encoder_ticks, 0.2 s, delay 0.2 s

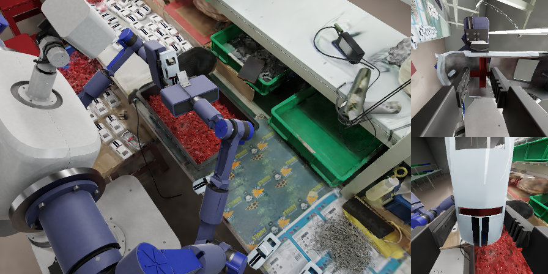R joints -25 85 64 -112 70 72 -32, 404 58 354, 9 96 -25, 99 -12 -9, 51. L joints 23 110 -94 -89 -89 90 -31, 405 72 351, -9 -94 33, 11 32 94, 24. Camera 111 -485 1023, 31 40 -86, 80 -61 1
1760,3019,2771,774,2839,2864,1688,51,2309,3299,978,1031,1030,3068,1694,24

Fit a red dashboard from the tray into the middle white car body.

1773,3012,2773,768,2838,2882,1707,40,2303,3289,971,1041,1018,3078,1695,39
